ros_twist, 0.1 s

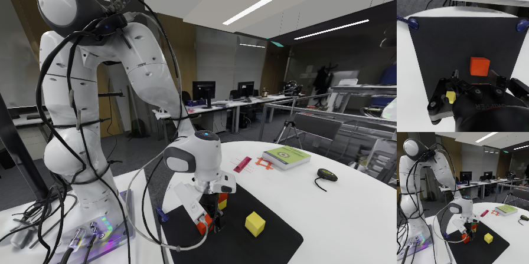R 342 -226 59, -1 -5 -100, -9 99 -5, 87. Camera 174 -492 540, 42 83 -37, 88 -46 -3

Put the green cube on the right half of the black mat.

twist: {linear: {x: 0.058, y: 0.031, z: 0.224}, angular: {x: -0.02, y: 0.01, z: -0.02}}
gripper: {position: 0.086}
